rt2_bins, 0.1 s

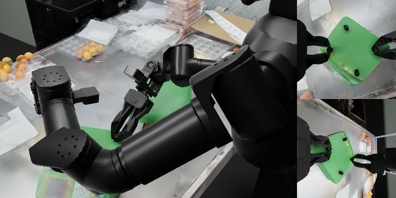R 436 129 115, 0 80 -60, 100 -1 -1, 18. L 509 294 120, -1 4 -100, -91 41 3, 18. Camera -164 663 878, 52 -60 -61, -76 -66 0

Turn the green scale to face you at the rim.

0 129 127 128 128 128 142 255 120 129 127 128 128 141 255
